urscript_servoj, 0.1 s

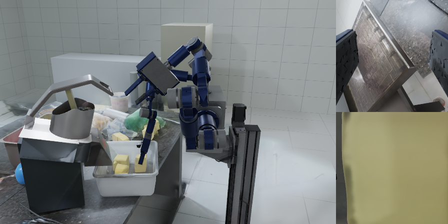R joints 7 86 122 97 -119 31 112, 420 -190 73, 27 8 -96, 5 -100 -7, 81. L joints -85 50 0 -108 -122 110 -4, 352 357 651, 74 12 -66, -57 -38 -72, 52. Torso joints 679. Base. Head -24 42. Camera 148 1434 985, 6 -94 -34, -100 -6 0
servoj([0.1161, 1.4961, 2.1270, 1.6843, -2.0855, 0.5337, 1.9585]) # right
rq_move(15) # right
servoj([-1.4844, 0.8731, -0.0062, -1.8866, -2.1334, 1.9172, -0.0724]) # left
rq_move(101) # left
set_torso([0.679])
set_base([0.000, 0.000, 0.0000])
set_head([-0.4187, 0.7319])

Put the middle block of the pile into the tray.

servoj([0.2075, 1.4550, 2.1588, 1.7054, -1.9195, 0.5431, 1.7830]) # right
rq_move(14) # right
rq_move(100) # left
set_base([0.000, 0.000, 0.0001])
set_head([-0.4166, 0.7316])
